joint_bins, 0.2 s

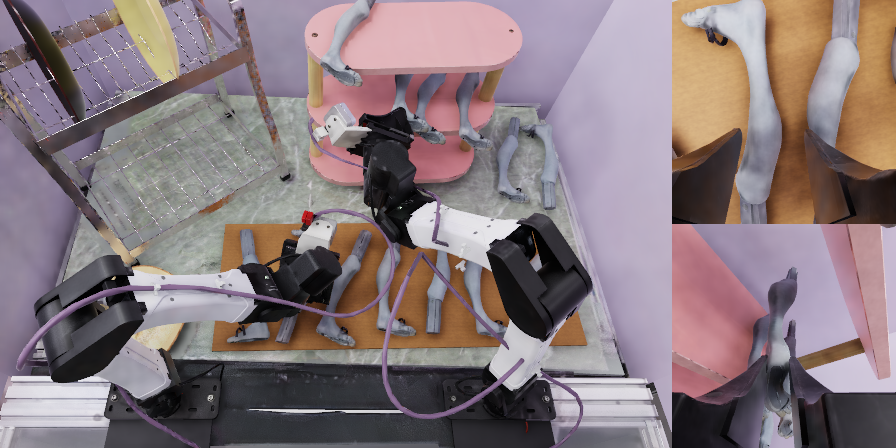R joints 39 100 61 44 40 -66, 456 -110 274, 100 -3 7, -7 -45 89, 18. L joints -62 85 41 -7 -31 -33, 223 41 64, 71 -24 -66, -30 -95 2, 53. Camera -184 19 944, 52 -2 -86, 0 -100 3

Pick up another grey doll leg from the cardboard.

128 128 128 128 127 128 0 127 128 128 128 128 129 157
